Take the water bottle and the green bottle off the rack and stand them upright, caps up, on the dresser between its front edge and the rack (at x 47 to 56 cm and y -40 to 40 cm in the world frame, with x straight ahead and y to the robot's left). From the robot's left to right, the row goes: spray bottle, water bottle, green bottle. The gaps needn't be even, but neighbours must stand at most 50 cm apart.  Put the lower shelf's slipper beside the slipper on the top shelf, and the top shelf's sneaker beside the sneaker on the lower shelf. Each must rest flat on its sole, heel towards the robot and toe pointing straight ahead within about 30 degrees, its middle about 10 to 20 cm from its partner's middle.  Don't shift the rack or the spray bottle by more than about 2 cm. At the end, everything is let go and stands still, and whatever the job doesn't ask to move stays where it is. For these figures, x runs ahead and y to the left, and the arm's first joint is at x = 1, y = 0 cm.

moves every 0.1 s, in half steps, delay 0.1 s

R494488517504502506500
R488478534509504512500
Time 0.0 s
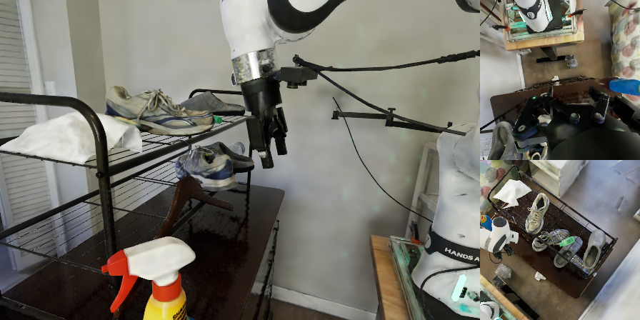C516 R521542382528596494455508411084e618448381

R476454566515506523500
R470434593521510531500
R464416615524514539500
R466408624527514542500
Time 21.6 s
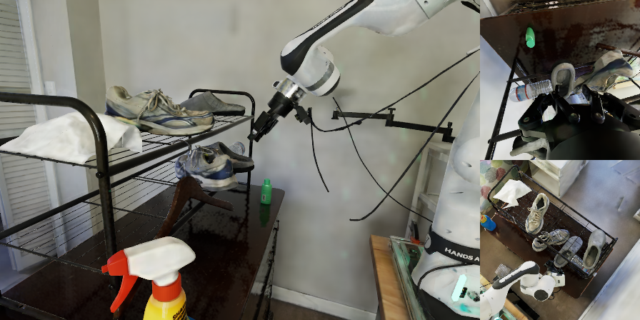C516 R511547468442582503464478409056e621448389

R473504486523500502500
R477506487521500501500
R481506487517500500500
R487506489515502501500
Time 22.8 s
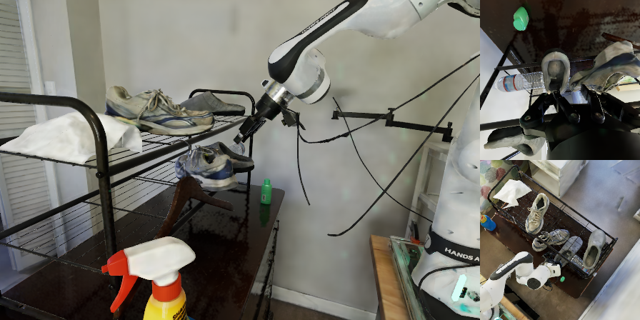C516 R500548464441580513465489407051e617448389

R507500498509500499500
R507500498509500499500
R507500498509500499500
R508500496507500498500
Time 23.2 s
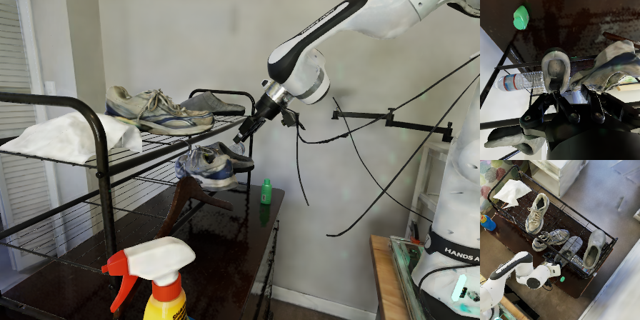C516 R500547464441579514464490407051e617448389

R510502497
R511500500
R510498502
R508496501
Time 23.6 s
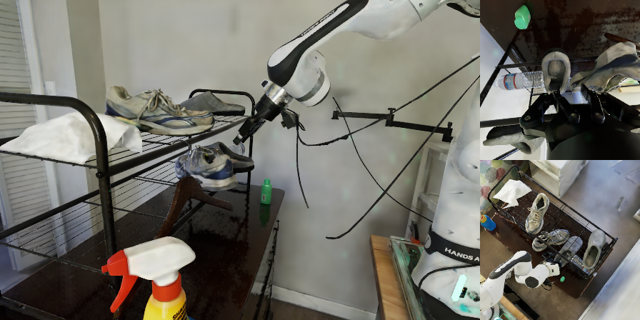C516 R500548464441579516465493407051e616448389

R506494500
R503494499
R501496496
hold
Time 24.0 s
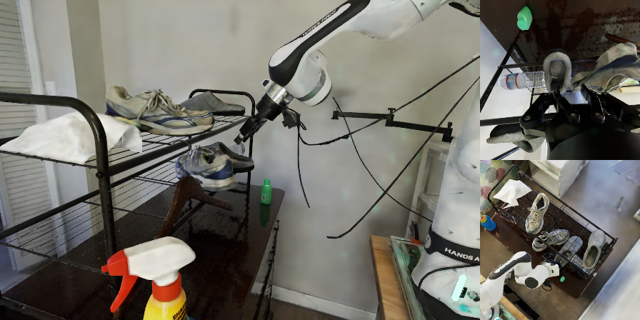C516 R501548464441579517464493407051e617448388

hold
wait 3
R489516502
R477532504
R461550507
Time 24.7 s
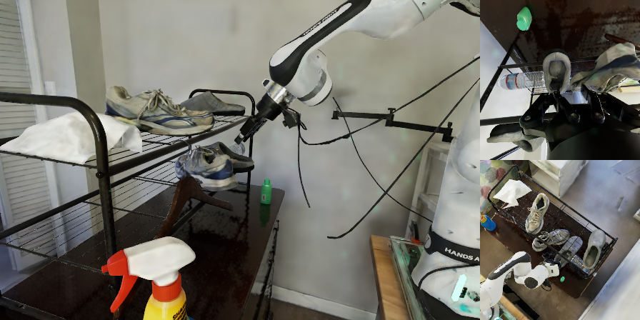C516 R501548464441579517464493407051e617448388

R451562512
R450550516
R448546519503500503500
R450540520505500504500
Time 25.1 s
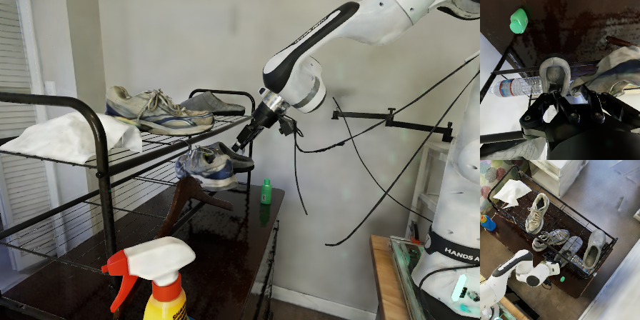C516 R498555463442580515464492407051e612449391

R457530518505500504500
R460528517
R462526516
R465526515
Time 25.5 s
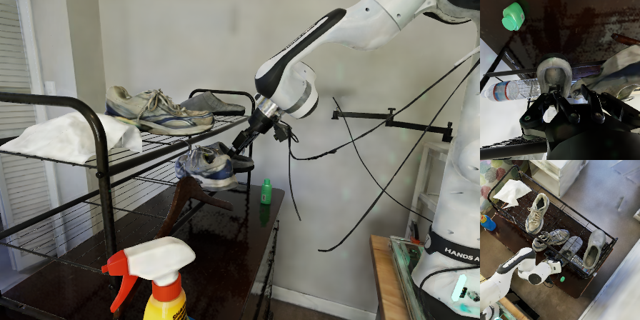C516 R495559464442580515464492407051e608451394

R467524514
R469524514
R469524514
R471524515
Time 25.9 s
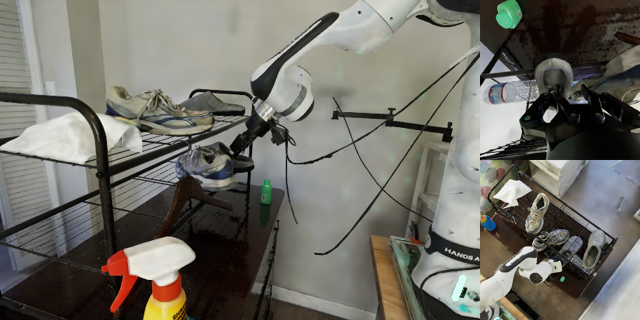C516 R493562465442580515464491407051e605452396

R474520514
R476516513
R478512513
R481508512
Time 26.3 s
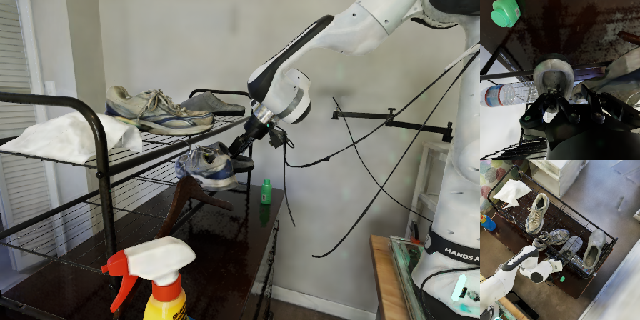C516 R492564465442580515464491407051e603453397

R481506512
R481506512506500502460
R484508509504500501460
R487508506502500501460
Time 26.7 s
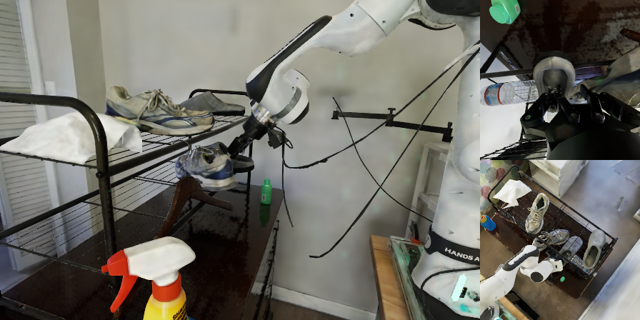C516 R491564466441579516464492407044e602453398

R492504504502500501462
R499500504500500500470
R502498501500500500477
R504498499500500500477
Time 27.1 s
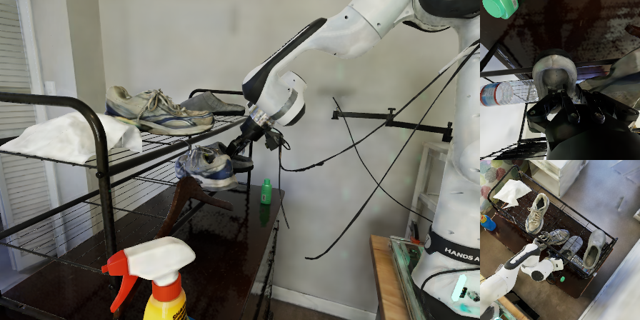C516 R489565466441579517464493407023e600454399

R504498499500500500477
R504498499
R504498499
R504498499
R504498499
R504498499
R504498499
R504498499
R503498497
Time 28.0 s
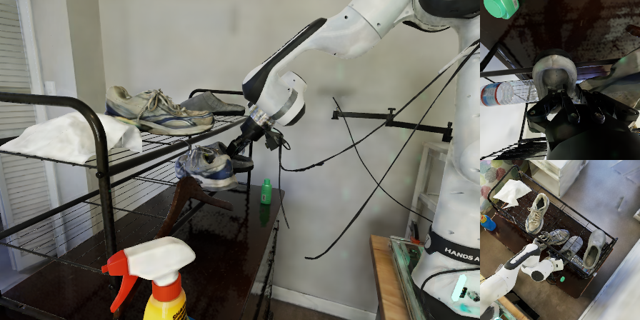C516 R490565467441579517464493407023e600454399

R503498497
R501498496
R501498496
R501498496
R501498496
R501498496
R501498496
R501498496
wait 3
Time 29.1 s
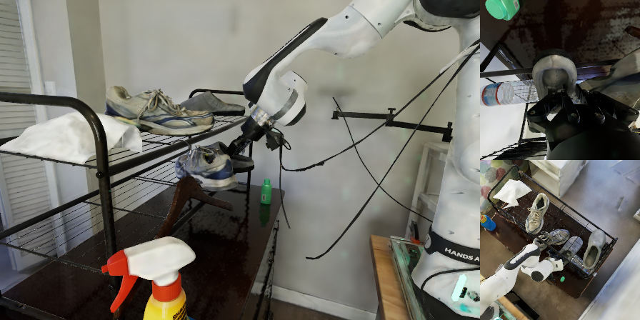C516 R490565466441579517464493407023e600454399

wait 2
R508488495499500497490
R519474488498500495490
R543468471496504492490
R565466456495508490490
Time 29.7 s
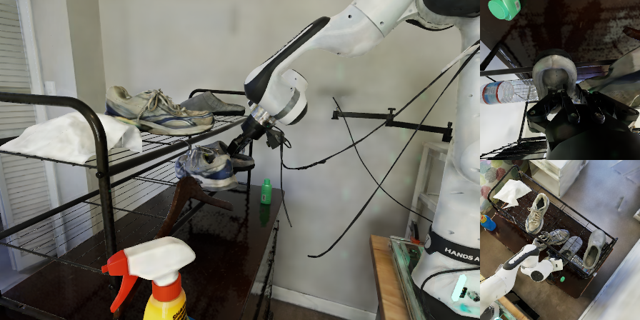C516 R491563466442580517464494407023e602453397

R560476458496508492490
R569478451495510492490
R574478448495510492490
R570480453495510492490
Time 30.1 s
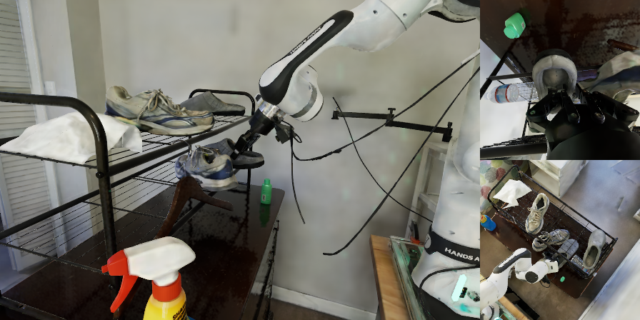C516 R499560460446582517461494408023e611450392

R579476452495510490490
R585474454494508487490
R583472460495508485490
R587468461495508483490
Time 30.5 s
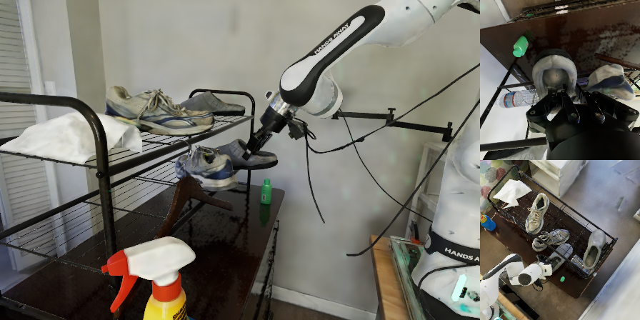C516 R509557453451586516458493409023e621448385

R590464463495506483490
R594464464494506481490
R570470477497506486490
R571468479497506484490
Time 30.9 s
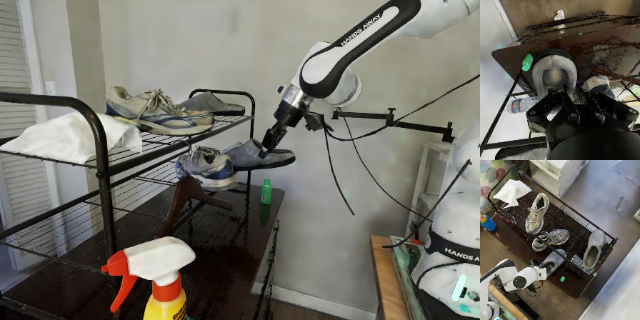C516 R521554446459590512457492410023e632448375

R574468478498504482490
R584464475497504478490
R563468485500504483490
R568442484499504485490
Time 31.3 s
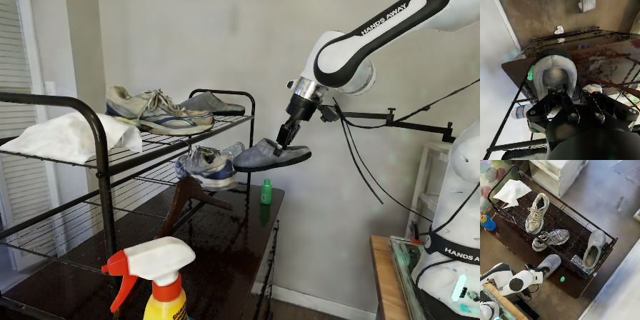C516 R531550441466594508457492410023e640450367

R575418482499504485490
R565384490502502490490
R548350503506502496490
R527332512508502503490
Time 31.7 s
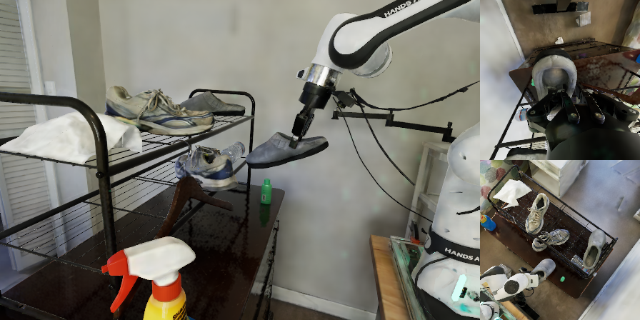C516 R541541436472596505457493410023e649454358

R517326519509502505490
R508330524507502505490
R503334527507502505490
R473350539506500507490
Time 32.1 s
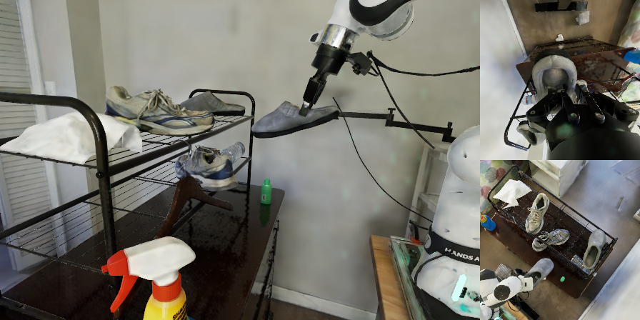C516 R544517435468595507459494409023e656458352

R443364552507500509490
R417414559507500509490
R400458564504498508490
R387492565502498507490
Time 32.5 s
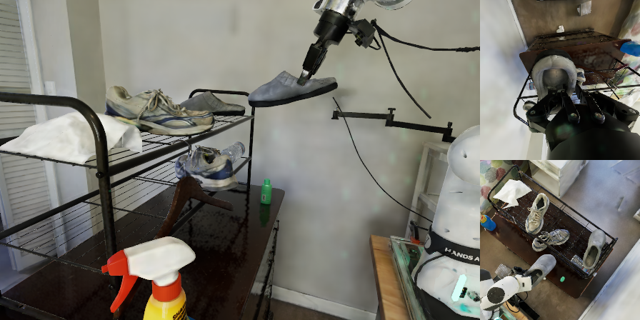C516 R540499439462592511461495408023e655457354

R405502557
R402504554502500507490
R397502554503500510490
R386502554504500512490
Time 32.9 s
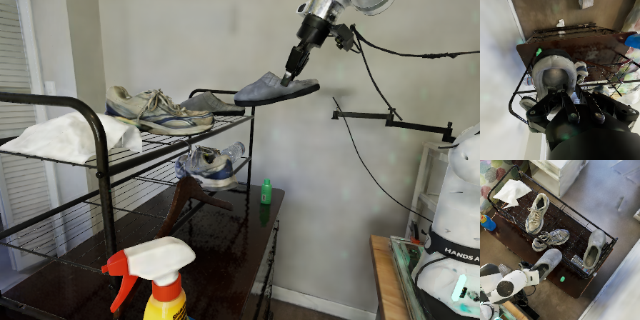C516 R529501444460591511462494408023e648452361

R405500544503500510490
R403504545503500510490
R397504550503500510490
R385506552504500512490
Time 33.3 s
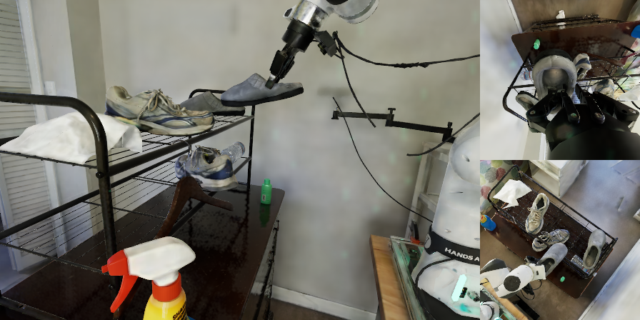C516 R519503449457589512463494407023e642450367

R403504545503498510490
R398508546503498510490
R395508549502498511490
R385508554504498512490
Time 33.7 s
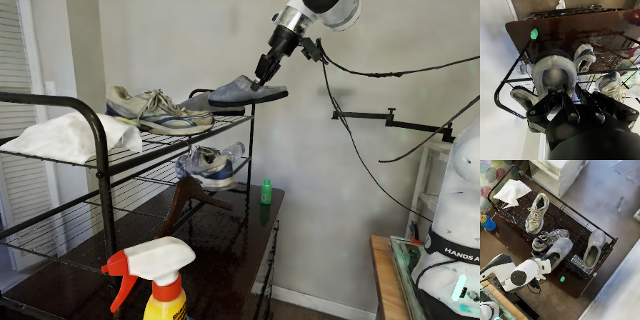C516 R509505453453588513463494407023e636448373

R403506545503498510490
R397510548505498510490
R393510548504498512490
R383512553503498514490
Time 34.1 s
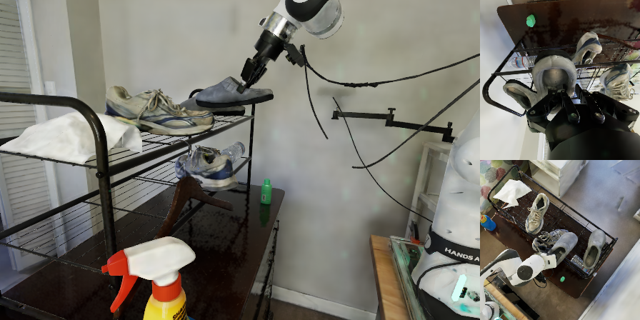C516 R499507458450586514464494407023e628447379

R401508543502498511490
R398516546502498511490
R396520547502496511490
R393522548504496512490
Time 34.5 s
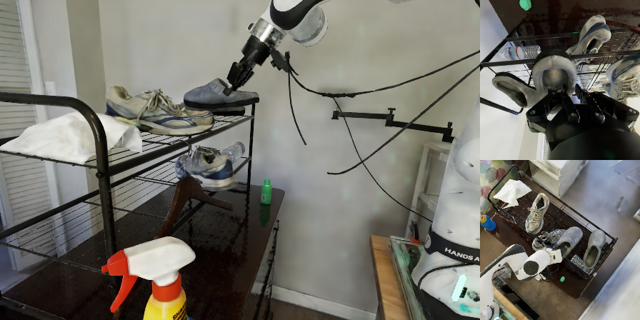C516 R489510462446583514465493407023e621448385

R408518543503498510490
R419526536502498507490
R431530532502500505490
R438530529
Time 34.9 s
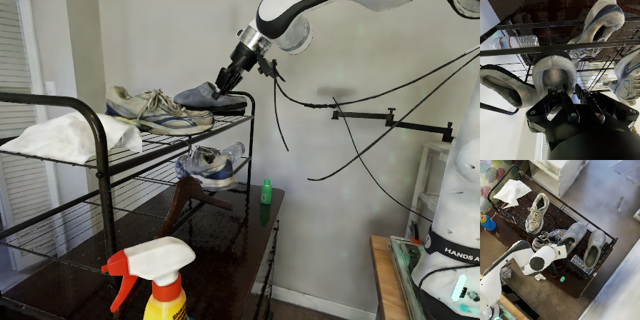C516 R480514465444582514466493406023e614449390

R444528524
R451526523
R458522521
R463520520
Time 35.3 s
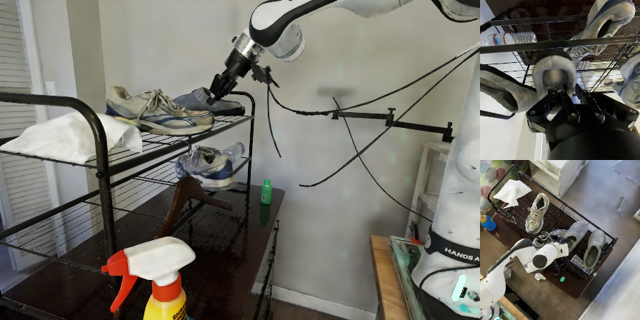C516 R476518467444582514466493406023e610450393

R465514519
R469514516
R470516517
R471518515
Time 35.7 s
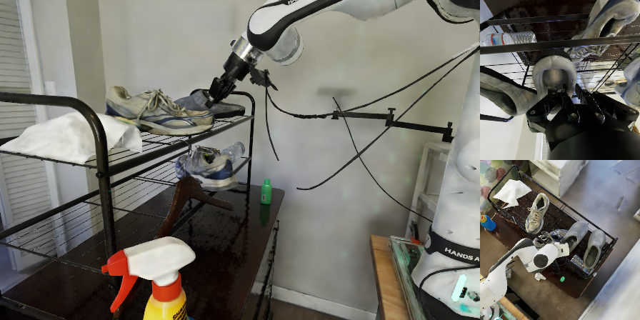C516 R475520467444582514466493406023e609450394

R471514515
R474512514
R474510512
R475510510
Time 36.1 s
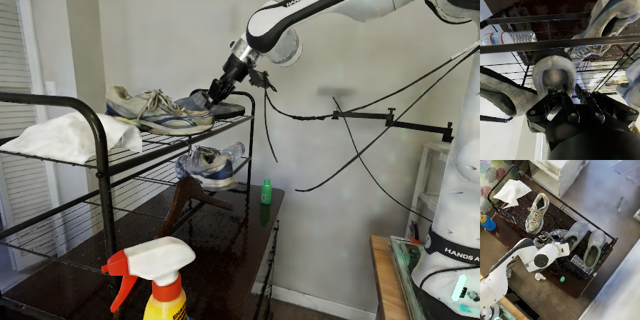C516 R475521468444582515466494406023e608450394

R475510510
R475510510
R477508511
R484506509
R489504507
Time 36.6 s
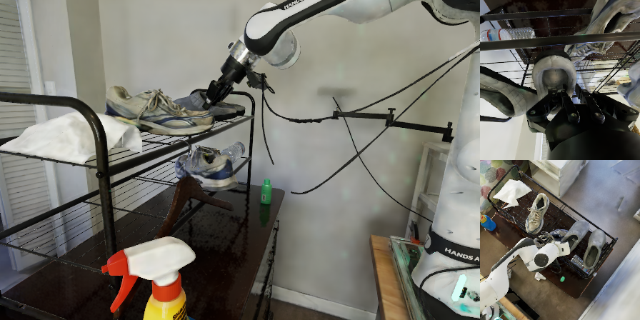C516 R473522468443581516466494406023e607451395

R496502505
hold
hold
R504500499
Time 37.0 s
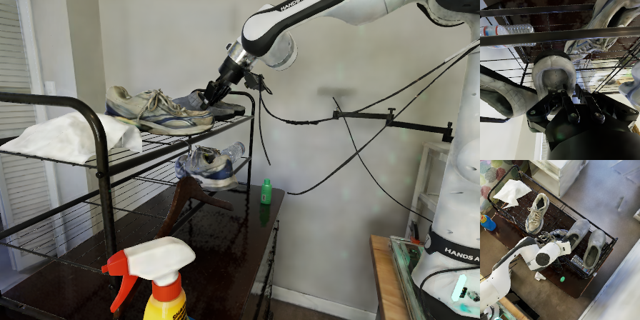C516 R471522469442580515466494406023e606452396

R504500499
R504500499
R504500499
R504500499
R504500499
R504500499
R505500498
R503500497
R503500497
R503500497
R503500497
R503500497
R503500499500500500520
R500500500500500500520
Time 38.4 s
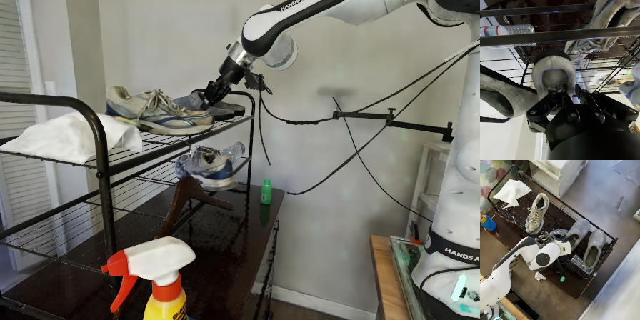C516 R471522469442580516466494406023e606452396

R500500500500500500520
R500500500500500500512
hold
hold
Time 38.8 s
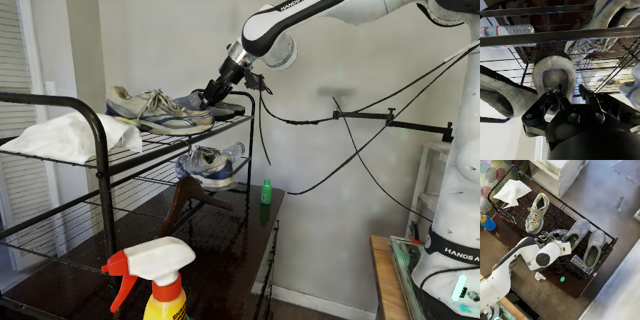C516 R472522469443580515466494406042e606451396

hold
R510482495
R522464493
R542436490
R561416486497502501500
R583428490489508507505
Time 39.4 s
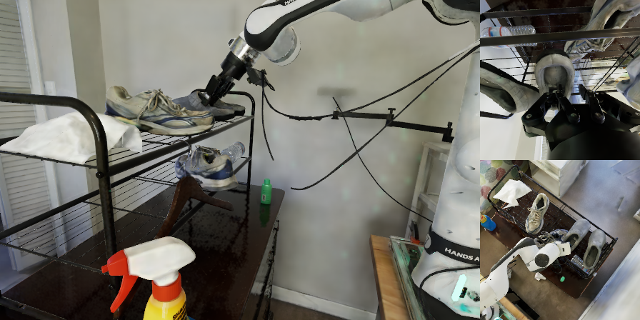C516 R474517469443580515466494406042e609450394

R598448493479512510505
R595478496479512510500
R599500502475516510505
R599512502472518511505
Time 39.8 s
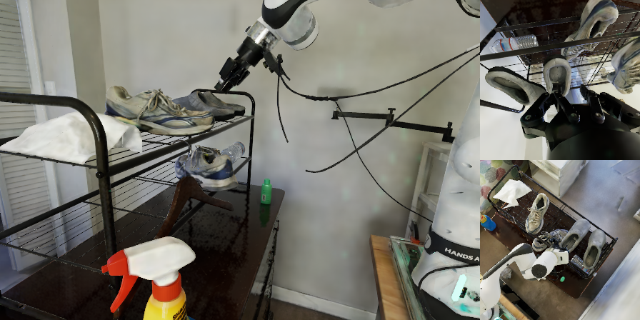C516 R485508468439579511462483409048e618448389

R585516501475516510500
R590516503472518511505
R595514503470518512505
R584512503474516512500
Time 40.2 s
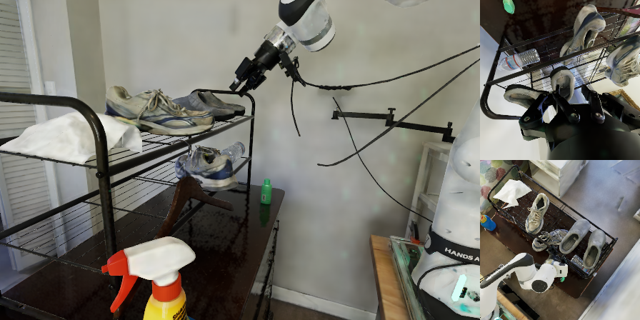C516 R497509469436576505456468416056e624447385

R590514505472518513500
R593516506469520514500
R575516504474516512500
R575526510472518513508
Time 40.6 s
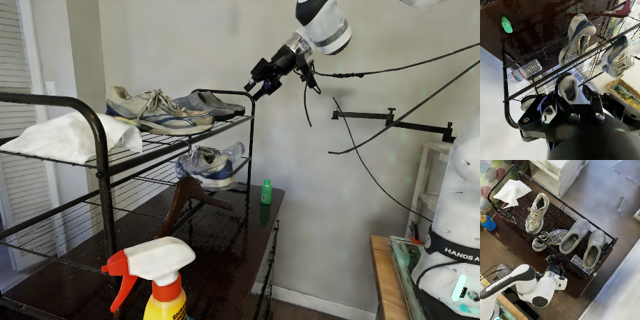C516 R509510470431572499452453425058e631447382

R572534513467522516508
R565552521460524517509
R559566530457526518500
R544580537457526518505
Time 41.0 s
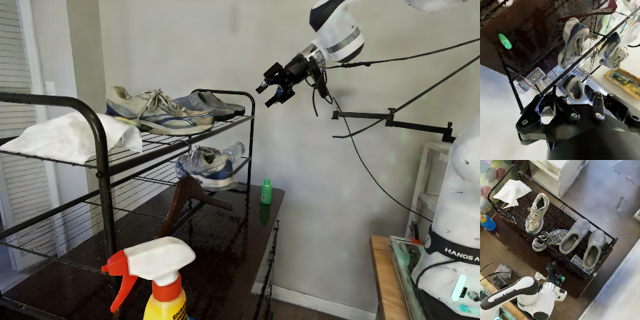C516 R518514472424565495450437440068e634447381

R528590544460524517500
R514576537471518511500
R504582542471518509500
R499584544469518510500
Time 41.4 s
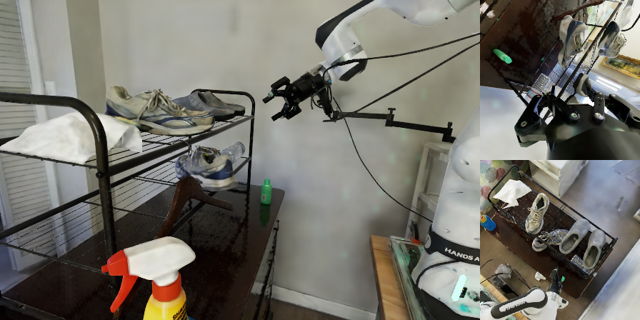C516 R523524477418556492452423458072e632447386

R498574540471516509500
R500584547469518508500
R498588552467520509500
R497576548472516507500
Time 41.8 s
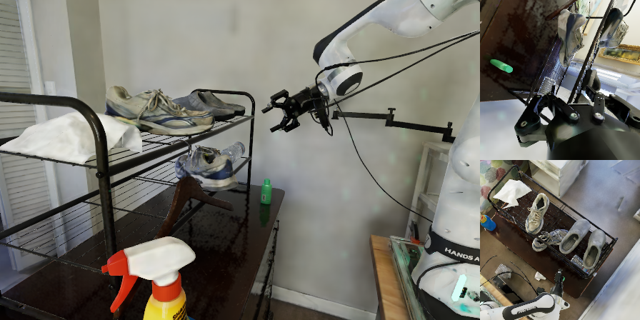C516 R522534481413549490454415475072e627448392

R497584554471518509506
R498588559469518510506
R498578552474516507500
R494586557472516507500
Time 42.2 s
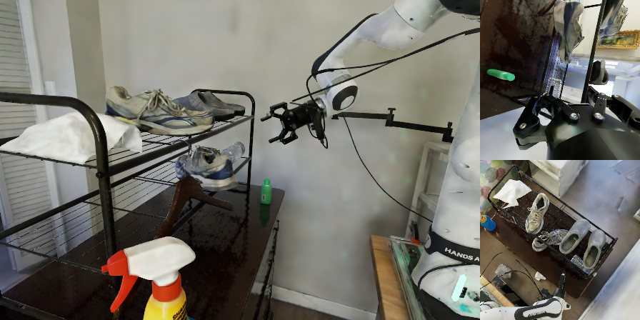C516 R522543485409541491459409491078e619450400

R487588559472516507500
R484584556473516505500
R473574550480512501500
R467560543488506498500
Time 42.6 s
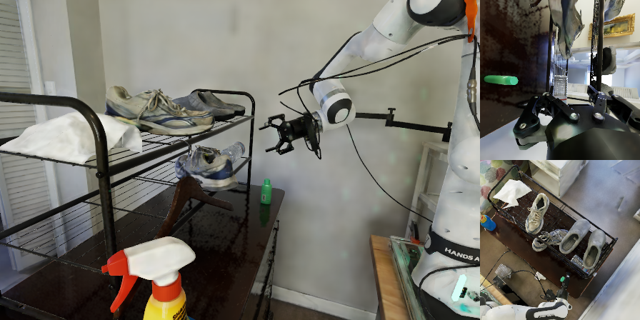C516 R520553491406534493465406506078e612453408

R464544536492504497500
R464536529495502496500
R468532523496502494500
R474532518496502494500
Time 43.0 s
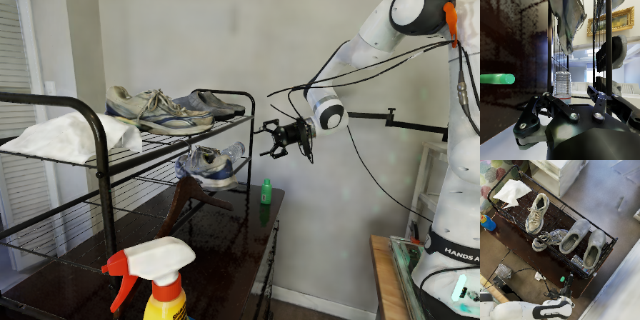C516 R515557495406533493467406509078e606457413

R482530515494502493500
R484530513494502493500
R483530513495502492500
R481530512494502493500
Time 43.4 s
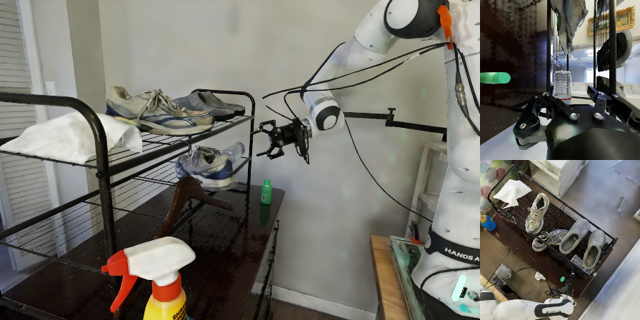C516 R513557496406532493467406509078e604458415

R481530512494502493500
R485530512495502492500
R490530509495502492500
R495528509495504492500
